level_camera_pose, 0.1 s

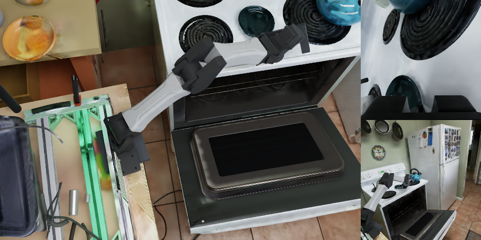R 295 1156 766, 25 58 78, 32 71 -63, 7. Camera 1173, 0 93 36, 100 0 0
R574789441525558578532571437007

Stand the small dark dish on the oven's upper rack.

R574781440527555579534572439000
